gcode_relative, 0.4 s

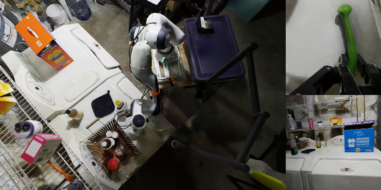R 280 579 16, -1 -3 -100, -98 -18 1, 18. Camera 272 660 1192, -4 -25 -97, -99 14 0

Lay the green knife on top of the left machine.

G91 G1 X-0.6 Y-0.5 Z-9.9 A0.0 B0.0 C0.0 S0.0
